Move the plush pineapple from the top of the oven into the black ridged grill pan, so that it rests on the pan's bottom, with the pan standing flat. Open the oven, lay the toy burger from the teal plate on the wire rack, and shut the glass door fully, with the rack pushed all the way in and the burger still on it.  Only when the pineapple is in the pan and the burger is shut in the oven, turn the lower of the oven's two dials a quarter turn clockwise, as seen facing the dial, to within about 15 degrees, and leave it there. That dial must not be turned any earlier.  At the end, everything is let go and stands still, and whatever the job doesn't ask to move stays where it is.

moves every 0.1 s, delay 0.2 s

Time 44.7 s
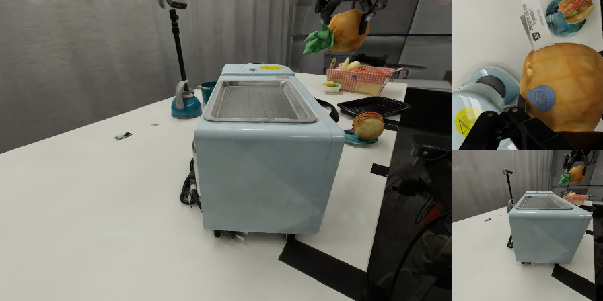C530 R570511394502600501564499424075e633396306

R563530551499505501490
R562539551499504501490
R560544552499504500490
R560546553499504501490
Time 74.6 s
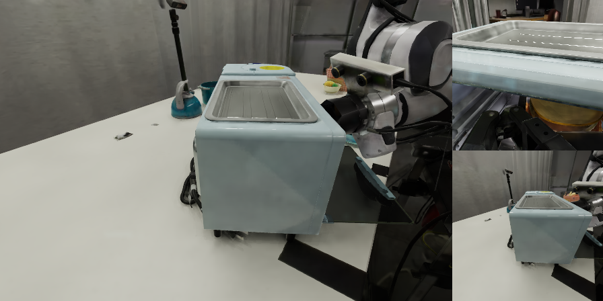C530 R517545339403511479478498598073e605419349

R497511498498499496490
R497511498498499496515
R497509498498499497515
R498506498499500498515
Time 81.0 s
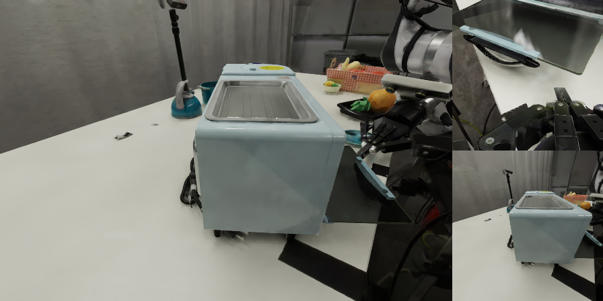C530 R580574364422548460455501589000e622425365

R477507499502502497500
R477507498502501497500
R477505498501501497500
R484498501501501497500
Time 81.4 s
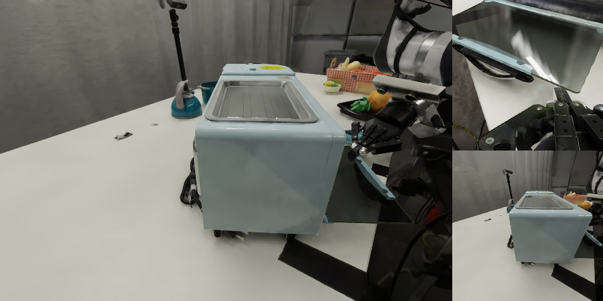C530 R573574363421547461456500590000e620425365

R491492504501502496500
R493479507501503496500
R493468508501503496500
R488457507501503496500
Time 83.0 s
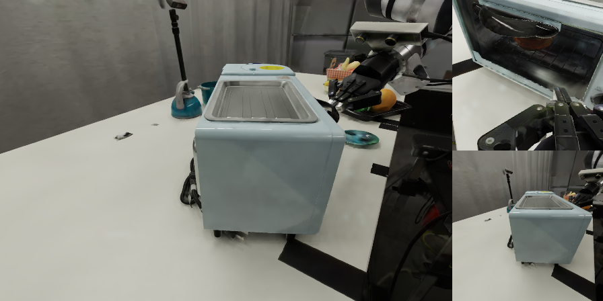C530 R554546364421548461454498589000e623406341

R499502502500503497500
R498500502500502497500
R497499501
R498499500
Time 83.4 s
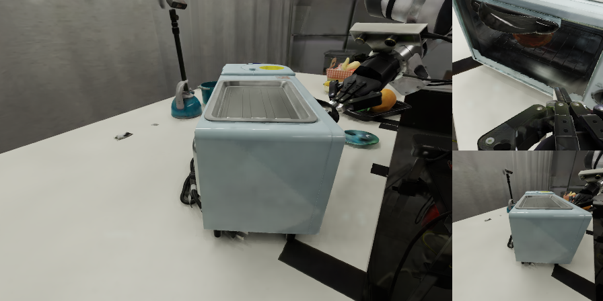C530 R555547365422549461455500589000e623406341

hold
hold
hold
hold
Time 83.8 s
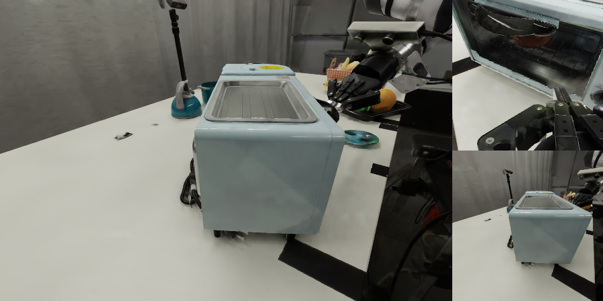C530 R554546365423551462456500590000e623406340

hold
hold
R499503505500505502535
R498505509500510503535
R496512517500519507532
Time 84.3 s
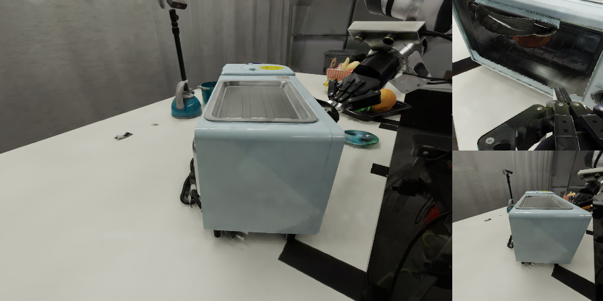C530 R554546364423551462456500590000e623406340

R495518523501525511523
R495524527500529516513
R495526529499531520500
R491525527498526520500
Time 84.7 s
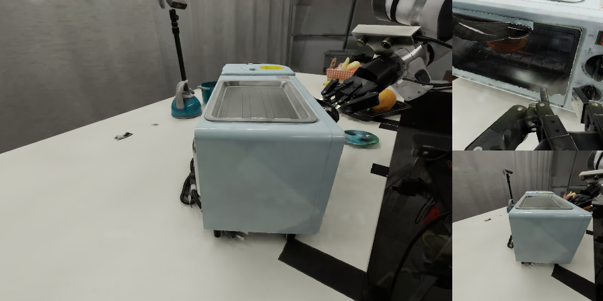C530 R552548370413546480477499597033e622407342

R488524525498521519500
R481520519500513514500
R475515515501506509500
R476510511502502506500
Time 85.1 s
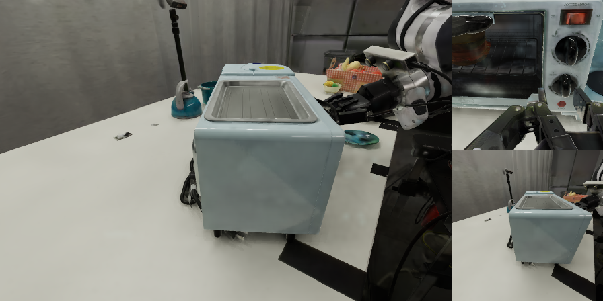C530 R550553376405531503504501600035e619414352

R479505509503500504500
R486503508503500504500
R492503506503500503500
R494504505503500503500
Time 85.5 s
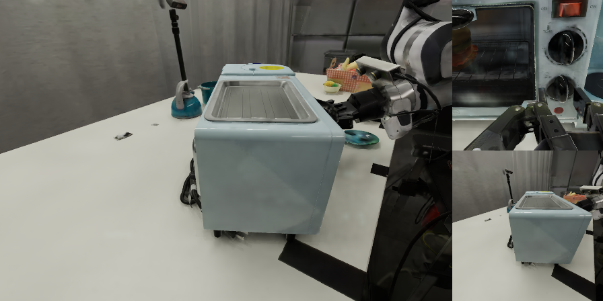C530 R545556378404527506507502600035e617419357

R495504504503500502500
R495504504503500502500
R495504503503500502500
R496503503502500502500
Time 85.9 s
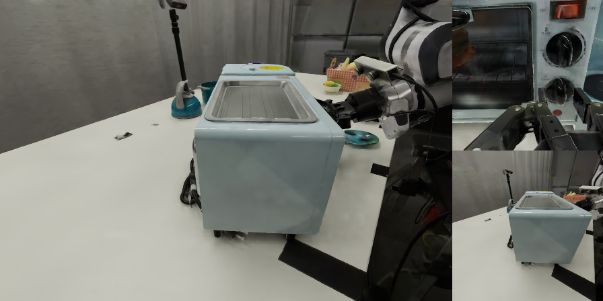C530 R545556378404526507507502600035e616420358

R497502502
R499501501
hold
hold
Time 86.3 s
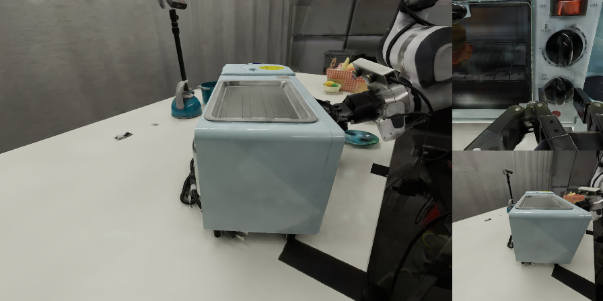C530 R543557379403525507507500600035e616421359

R501498501
R501498501
R501498501
R501498500
R501498500
R500498500
R500498499
R500498499
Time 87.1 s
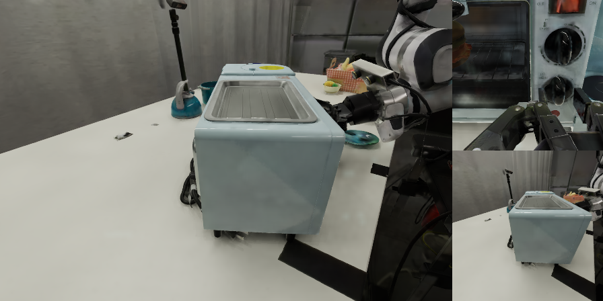C530 R543557379403525507508500600035e616422359

R500498499500500500465
R501498500500500500465
R501498500500500500468
R501498500500500500478
R501499499500500500485
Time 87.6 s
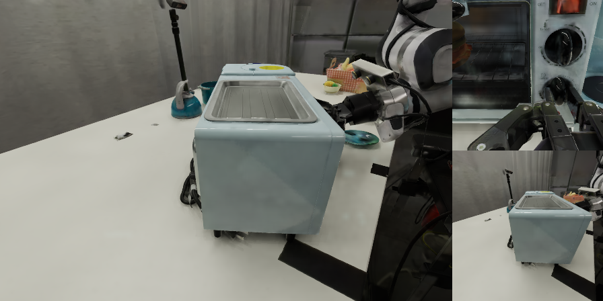C530 R543557379403525507508500600019e616422359

R501499499500500500485
R501499499500500500485
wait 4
R501499499494501501490
R501499499487503501490
R501499499472507502490
R501499499460510503490
R501499499452512504490
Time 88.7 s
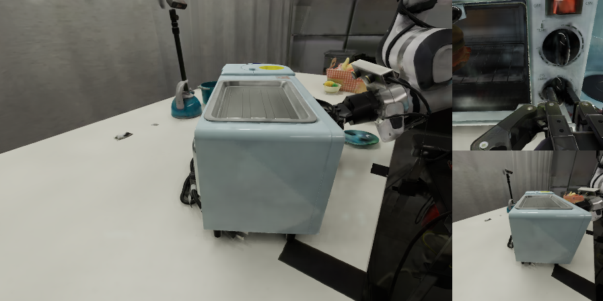C530 R543557379403524507508503600016e616422359

R501499499448512504490
R501499499446512504490
R501499498445512504490
R500499498445512505490
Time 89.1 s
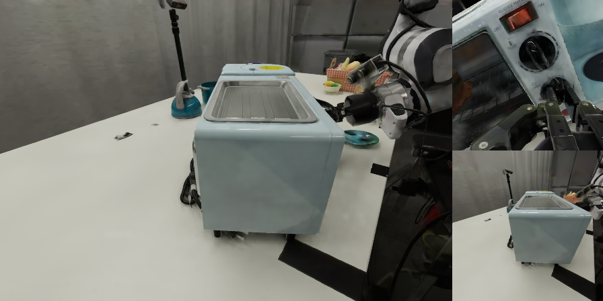C530 R543557379403524509520548586016e618422360

R500499498445512505490
R500499498447511505490
R500498498449510505490e515502508
R500498497460507504490e514502507
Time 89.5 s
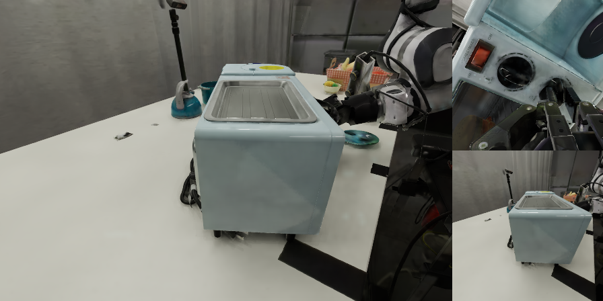C530 R543557380404525510527585546017e620422361

R500498497469504504490
R499498497481502503490
R499497497488500502490
R499497498493498502490
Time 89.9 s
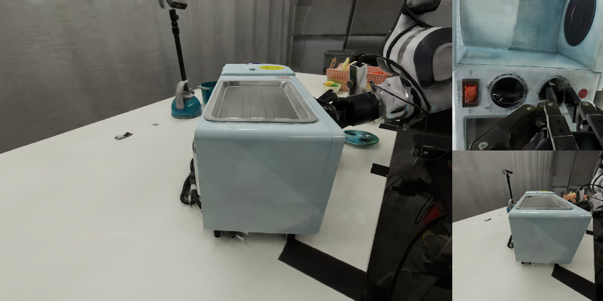C530 R544557380404525510526596509017e623422363

R499497498495498501490
R499497498497497501490
R499497498497497501490
R499497498498497501490
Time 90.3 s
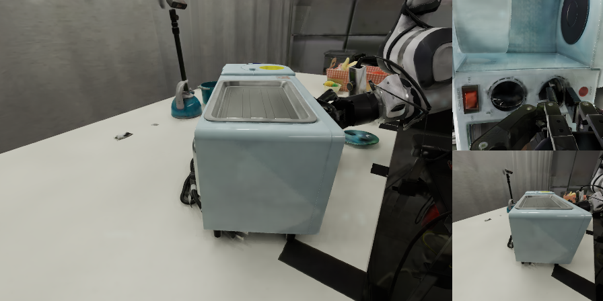C530 R544557380404525510526597503017e623422363

R499497497499497501490
R499497498499497501490
R499497498499497501490
R499497498499497501490
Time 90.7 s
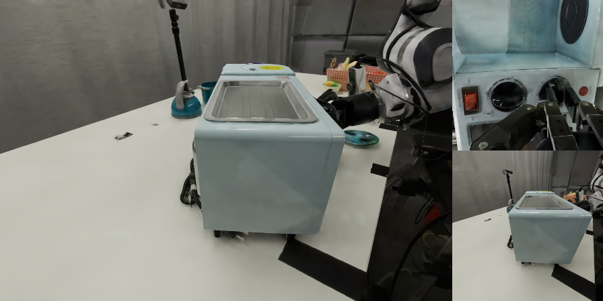C530 R544557380404525510525597502017e623422363

R499497498499497501490
R499497498499497501490
R499497498499497501521
R499497498499497501521
R499497497499497501521
R500498499499498501513
R514495498
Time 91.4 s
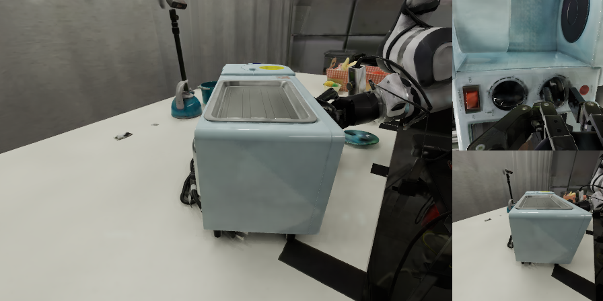C530 R544557379404525508525597502029e624422363

R528492497
R537484498499501500540
R542476499500502500540
R534476500500502500540
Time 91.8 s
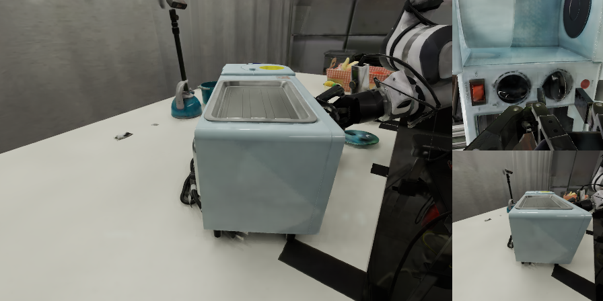C530 R547555378403524506524597502039e626421362

R524477499501501500538
R512484499500500500529
R505491499500500500520
R501496500500500500510
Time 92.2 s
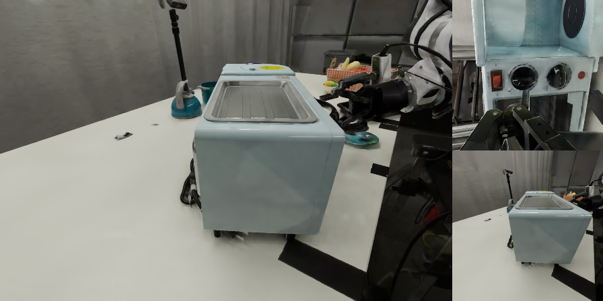C530 R557550378403524507524597501068e631416358

hold
hold
hold
hold
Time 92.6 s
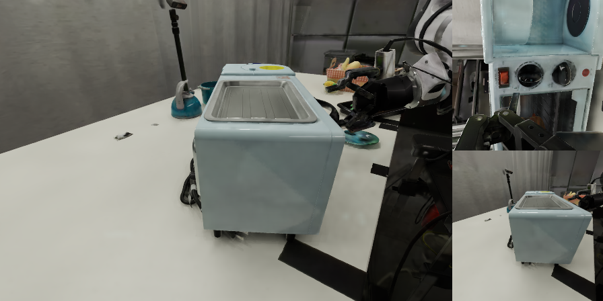C530 R558548378403524507524597501088e632413356

hold
hold
hold
hold
hold
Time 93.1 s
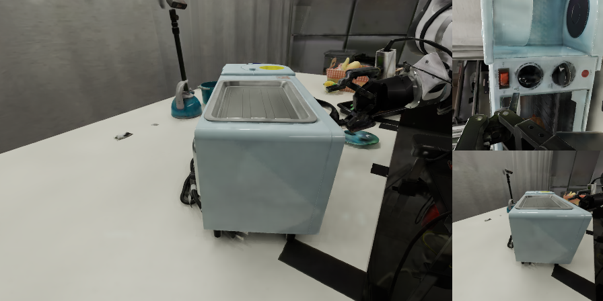C530 R558548378403524507524597501088e632413356

hold
hold
R500501502
hold
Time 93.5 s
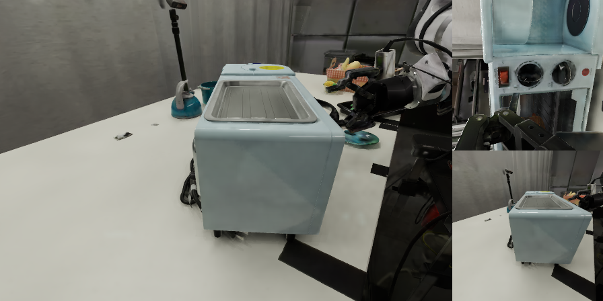C530 R558548377403524507524597501088e631413356

hold
hold
hold
hold
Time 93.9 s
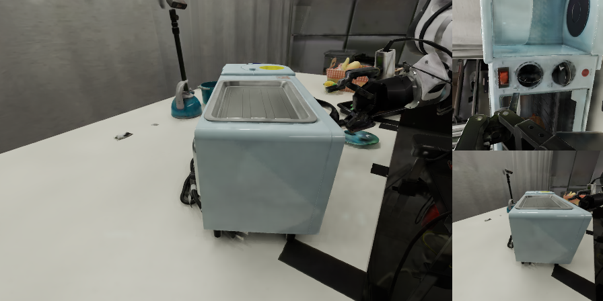C530 R558548378403524507524597501088e631413356

hold
hold
hold
hold
